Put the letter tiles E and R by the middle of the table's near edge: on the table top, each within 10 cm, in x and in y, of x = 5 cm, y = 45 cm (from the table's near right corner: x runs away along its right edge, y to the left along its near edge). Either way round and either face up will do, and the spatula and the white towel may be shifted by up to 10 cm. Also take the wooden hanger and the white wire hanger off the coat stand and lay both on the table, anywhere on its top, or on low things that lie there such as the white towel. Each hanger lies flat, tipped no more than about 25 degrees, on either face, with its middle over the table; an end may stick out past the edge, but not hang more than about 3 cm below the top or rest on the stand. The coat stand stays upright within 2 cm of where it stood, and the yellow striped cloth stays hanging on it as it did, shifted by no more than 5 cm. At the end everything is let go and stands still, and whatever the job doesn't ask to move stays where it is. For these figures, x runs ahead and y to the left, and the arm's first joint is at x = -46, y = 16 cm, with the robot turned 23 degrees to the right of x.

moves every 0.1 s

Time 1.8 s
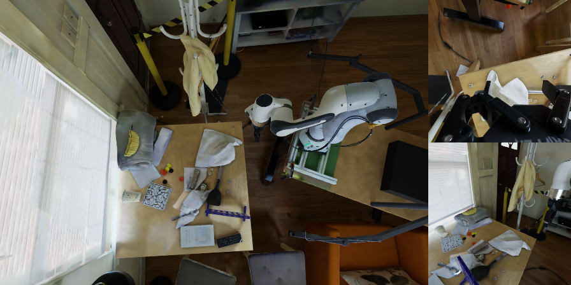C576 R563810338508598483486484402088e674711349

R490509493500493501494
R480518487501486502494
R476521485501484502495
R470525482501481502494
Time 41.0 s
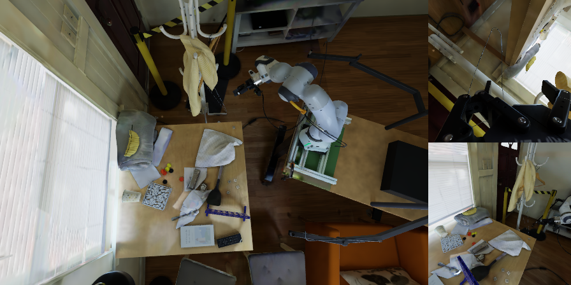C576 R536875435415532459501423437087e609756393

R496504510499501505500
R497504510499501505500
R498503507499501504500
R499502505499501503500
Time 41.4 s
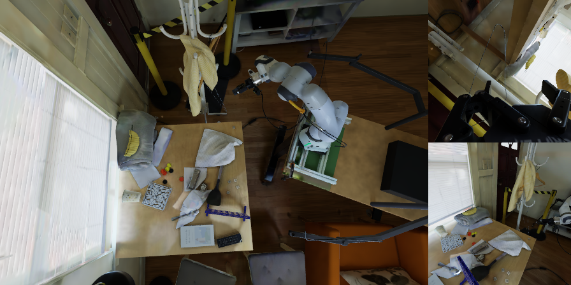C576 R535876437414531459503422437087e609759395

R499501503499501503500
hold
hold
hold
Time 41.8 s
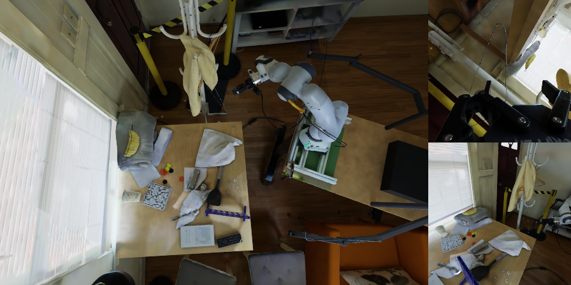C576 R534877437414530459503422437087e609760396

R501499501
R501499501
hold
hold
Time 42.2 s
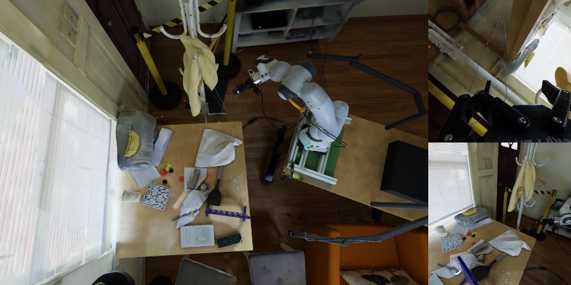C576 R535876438413528459504422438087e609760397

hold
hold
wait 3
R487505496501499500475
R473510492500499500475
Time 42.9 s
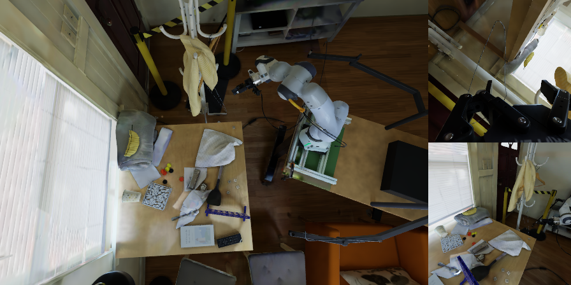C576 R533876437413527459505422438079e609761397

R463515490500499499478
R459521489500499498463
R460522490500499497473
R465520493500499497474
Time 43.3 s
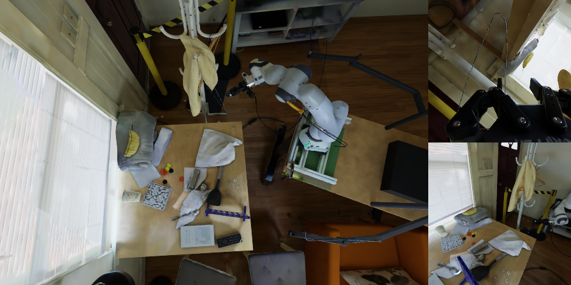C576 R523879433413525458508422438053e607764396

R471518496500500497483
R479514500500500497494
R483512500499501496500
R485511500499501496500
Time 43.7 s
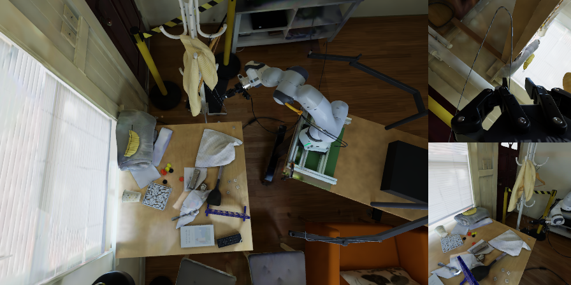C576 R516882431413525457509423437036e604769395

R487510500499501496500
R490509500500501496500
R491509500500501496500
R491508499499501496500
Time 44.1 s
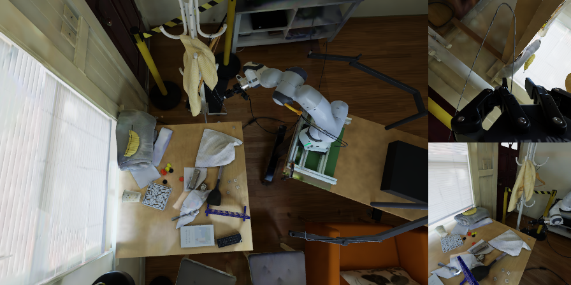C576 R513883430414525457509423437037e604770395

R490508498499501496500
R489509498499501497500
R491508499500502497500
R493508500500502496500
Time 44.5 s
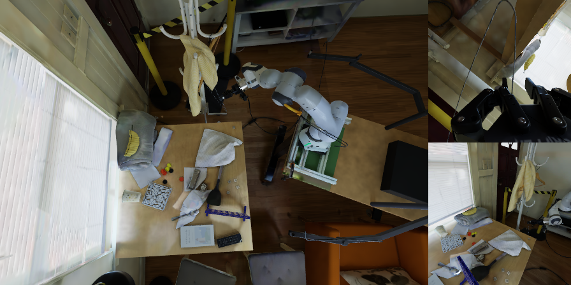C576 R511884429413525457509422438037e603771394

R496507501500501496500
R497506502500501496500
R498505502500501496500
R498506502499501496464
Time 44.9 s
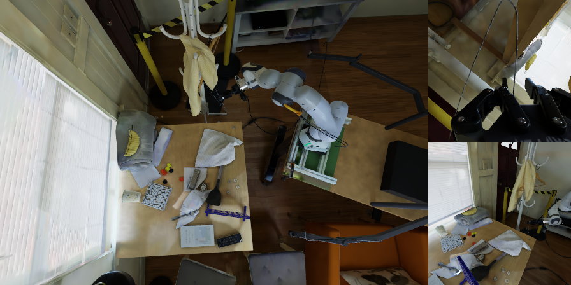C576 R510884429413526457508422437035e603771394

R499505501499501497464
R499503500500500498467
R500502500500500499477
R500501500500500499487
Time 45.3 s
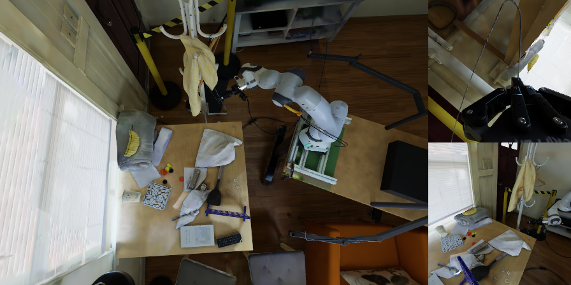C576 R510885429414527458506422438004e603772394

hold
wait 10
R501490499
R501481499
R505472494
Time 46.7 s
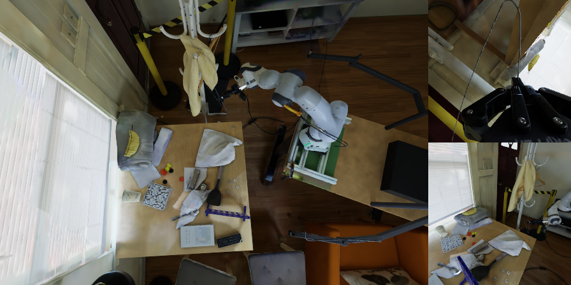C576 R510884430414528458505422438004e603771393

R509465489
R519464479
R527464472
R533468467
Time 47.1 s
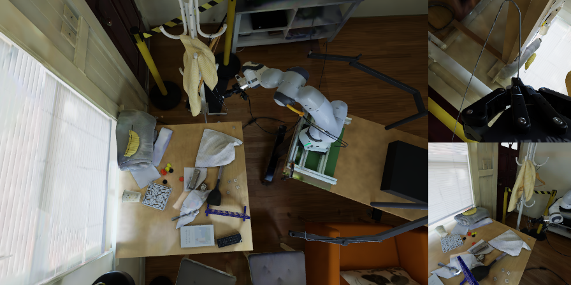C576 R512878427414528458505421438004e604763391

R537471464
R542473473
R547474483
R550474497
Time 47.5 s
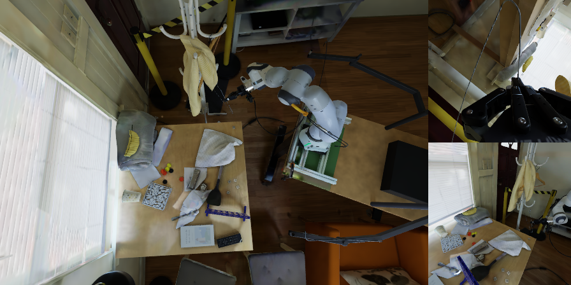C576 R520874421414530458503421438004e607755388

R551473507501499503497
R540475507501498504497
R539475499502497502497
R540476490504496500497
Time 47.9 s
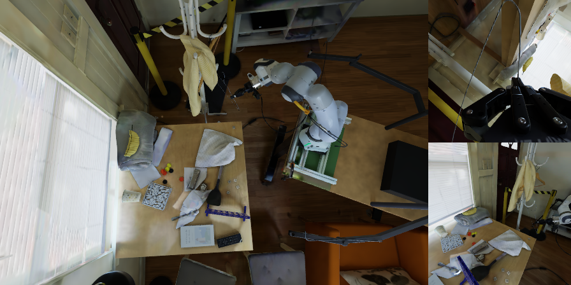C576 R533872426415532459501422437004e611750390

R539476473506494496497
R537476461508493493497
R533477454510493491497
R530478448511493490497
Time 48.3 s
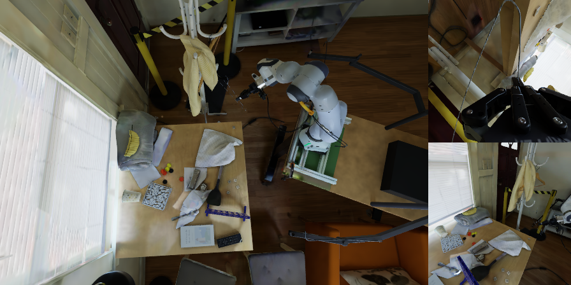C576 R543869419421543457497427432004e616741385

R530478445511493490497
R532479445511493490497
R527481458508494494497
R528480459508494494497
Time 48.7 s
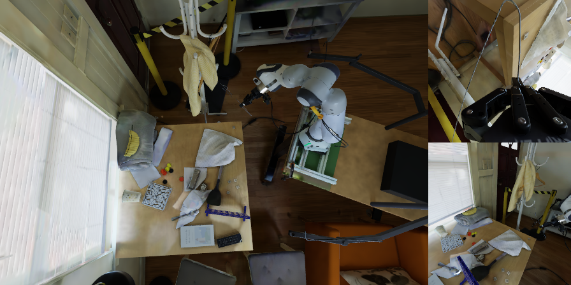C576 R549867407429557457493434425004e623730375

R529482458508493493497
R531482454509493491497
R529481448510491489497
R527480445511490488497
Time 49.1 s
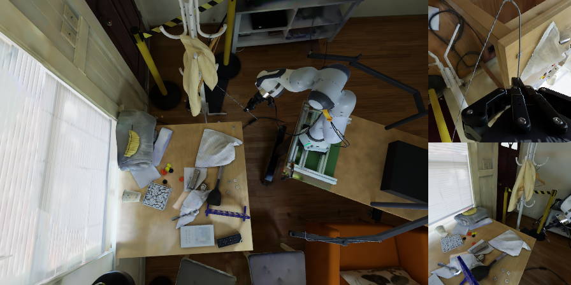C576 R557866397440569460491444418004e631723368

R522480452509491491497
R517481453510490491497
R516484453512488490497
R510487455513486490497
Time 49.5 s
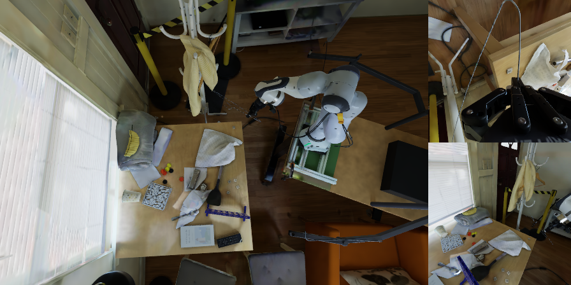C576 R560864384453581463493455411004e639717362

R504489455514484490497
R496491461514482491497
R490494467515481491497
R482497474514480492497
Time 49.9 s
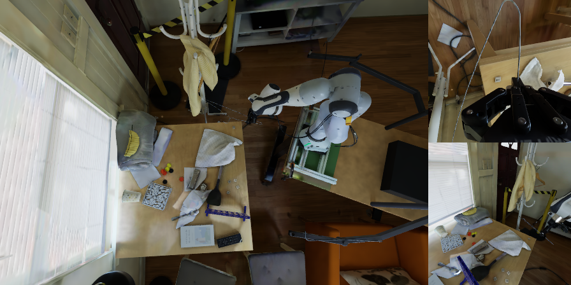C576 R558863373469590469505469405004e642716358

R473499479514480493497
R465503485514480494497
R461508489515480494497
R459512492514480494497
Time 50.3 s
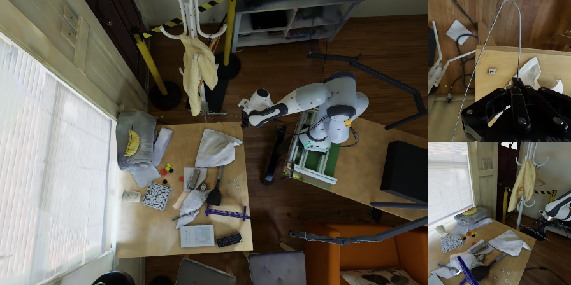C576 R550862369479595477520481404004e638717355

R459514493514481494497
R457514494514482495497
R456514495514483495497
R455514496515484496497
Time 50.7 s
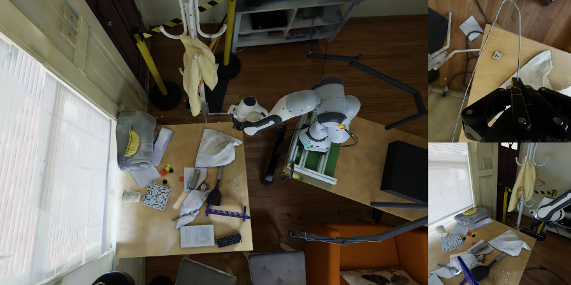C576 R535864366486598490539496408004e627723349

R453514498515486497497
R456513499514487497497
R455513501514489498497
R454513504515491499497
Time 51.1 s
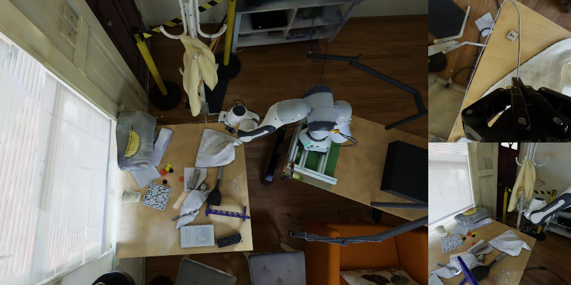C576 R522867365486599503550509414004e619729343

R453513505515492500497
R464511504512494500497
R467516504511495501497
R469519505511495501497
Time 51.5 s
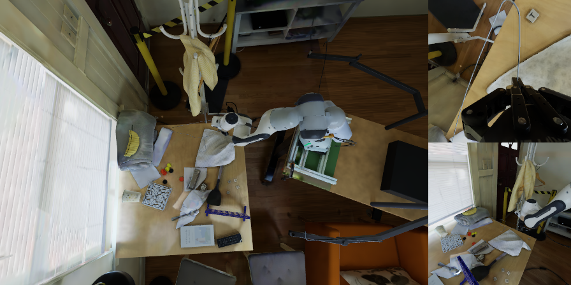C576 R510870364483598513554520418004e612737337

R476517506509496500497
R484521506506497500497
R490523505504498499497
R495518506503499499497
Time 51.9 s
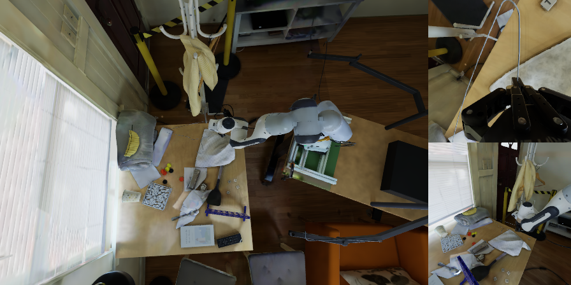C576 R505875365482597518556526421004e608743334

R498518505
R499517503
R500517503
R500514502
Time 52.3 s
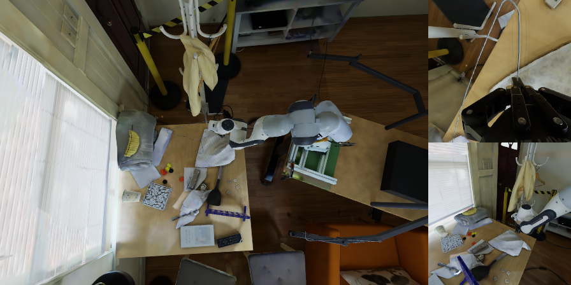C576 R505879366482596520555527421004e606746333

R500513501
R500513500
R500511499
R501512499
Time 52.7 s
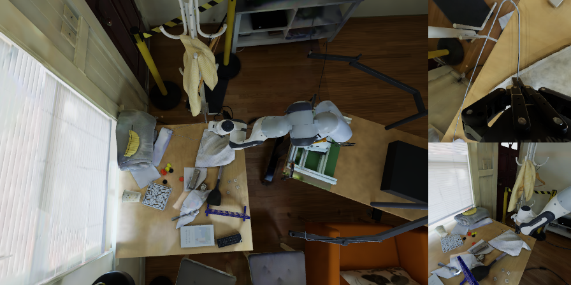C576 R505881366482596521556528422004e605747333

R501513500
R501512500
R501510500
R500507499
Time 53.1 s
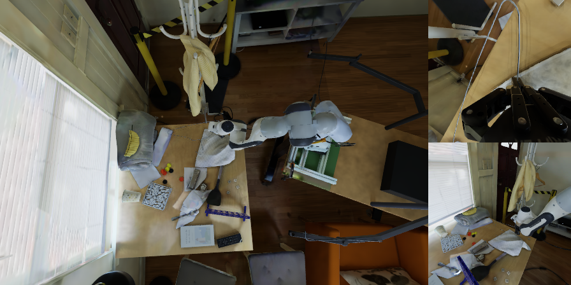C576 R505884366482596521556528422004e604749333

R500505499
R500504499
R501504500498499499514
R501503500499499499510
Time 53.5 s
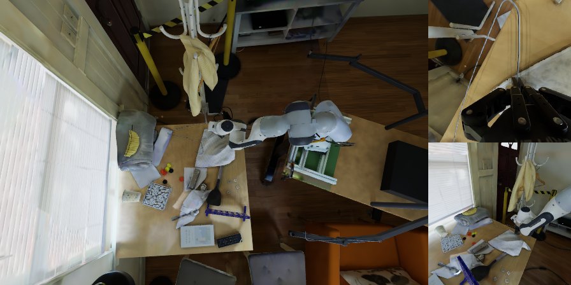C576 R504884366482596520555527421010e603749334

R501501500500499499510
R502501499
R503501498
R503501499
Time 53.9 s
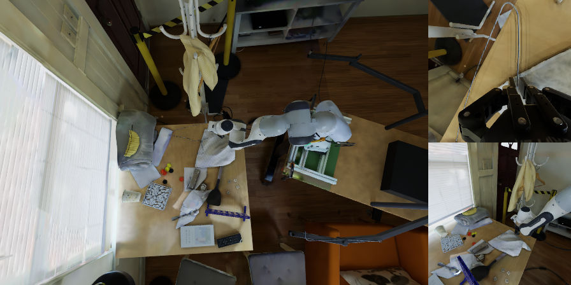C576 R504885366482596519556526421014e603749334

R503501500
R503501500
R502500500
R502500500
R502500500
R502500500
R502500500
R502500500
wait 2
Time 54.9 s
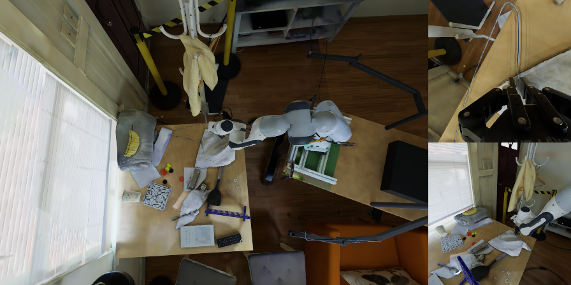C576 R505885366483597520556526422014e603749334

hold
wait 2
R501476502498501501500
R501453503497503501500
R504443506493506503500
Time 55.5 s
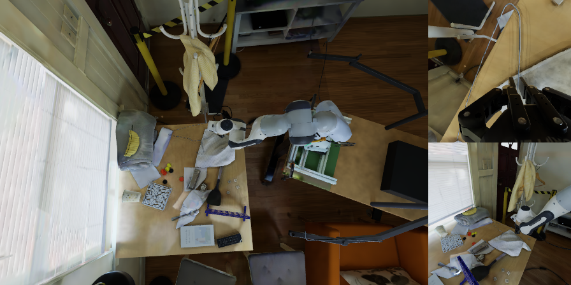C576 R504881366482597519555526421014e605747335

R508440507489510505500
R514446509485513507507
R517453511482516508507
R518458510480517508509
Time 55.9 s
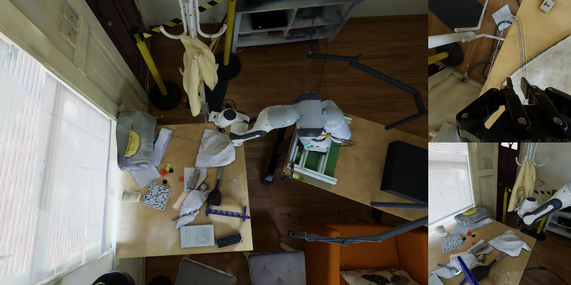C576 R505867370480597513546521414022e610738340

R517458510479518509500
R516457509479518510507
R516456509479518511500
R515455510479517512508
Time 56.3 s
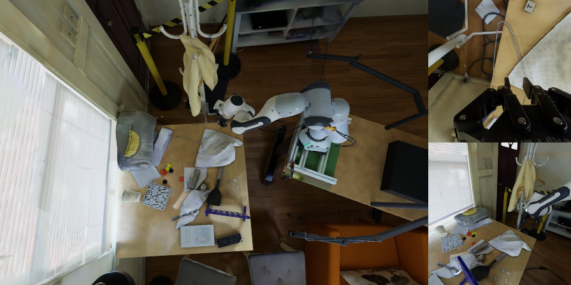C576 R509857375472596496525503403029e619729350

R515454511480518512500
R515454513480518512507
R515454513481518511500
R516455513481518511507
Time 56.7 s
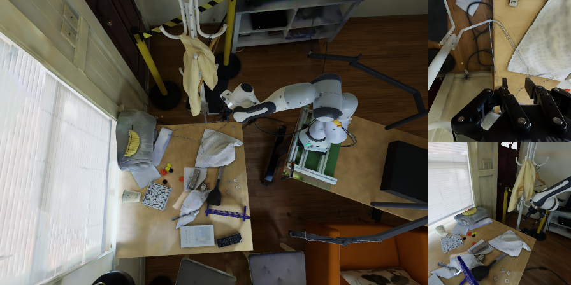C576 R512846379461591484507486401037e627723356

R516455513481518511500
R516455514481518511507
R515456515481518511500
R515456515481517511507
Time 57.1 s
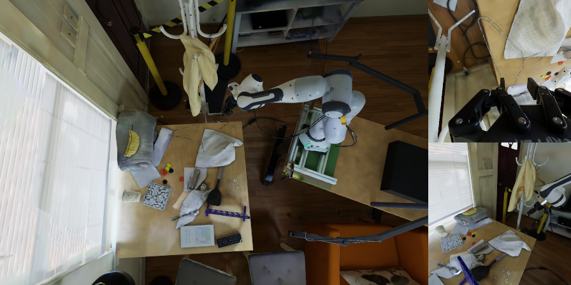C576 R515835383449583476491467406045e636718359

R514457516482517511500
R514458517483517510506
R514458518483518510500
R513459519483518510507
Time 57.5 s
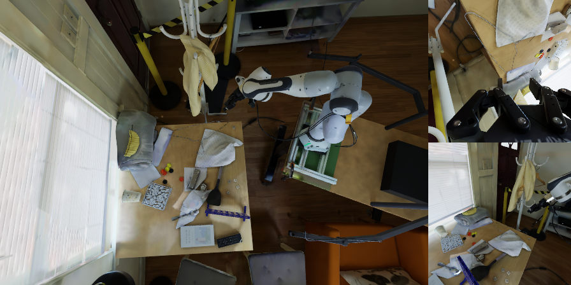C576 R518824388438573471480450416052e644715361

R513459520483518510500
R513460522483518510507
R512461522483518510500
R512461523482518510508
